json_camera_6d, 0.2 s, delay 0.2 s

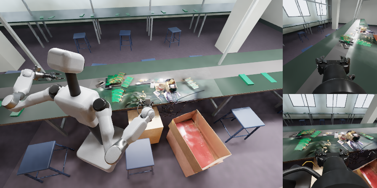R 47 69 1171, -1 -25 97, 100 -3 0, 88. L -910 -205 1394, 62 -4 78, 65 59 -49, 88. Camera 1115, 0 -65 -76
{"right": {"position": [0.047, 0.069, 1.171], "rotation": [-0.030, -0.968, -0.250, 1.000, -0.031, 0.000], "gripper": 0.088}, "left": {"position": [-0.910, -0.205, 1.394], "rotation": [0.438, -0.810, -0.391, 0.647, 0.586, -0.488], "gripper": 0.088}}

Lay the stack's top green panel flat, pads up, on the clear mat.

{"right": {"position": [0.051, 0.048, 1.176], "rotation": [-0.043, -0.961, -0.275, 0.999, -0.043, -0.005], "gripper": 0.088}, "left": {"position": [-0.910, -0.205, 1.394], "rotation": [0.438, -0.810, -0.391, 0.647, 0.586, -0.488], "gripper": 0.088}}
